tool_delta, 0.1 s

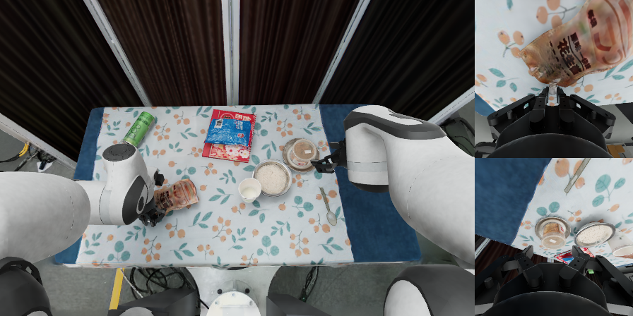R 278 752 337, -38 82 43, -75 0 -66, 85. L -274 837 138, -4 95 -31, 99 0 -15, 16. Camera 878, 1 92 39, 100 -1 0

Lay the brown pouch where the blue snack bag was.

R500500500500500500501 L483496505504500508484
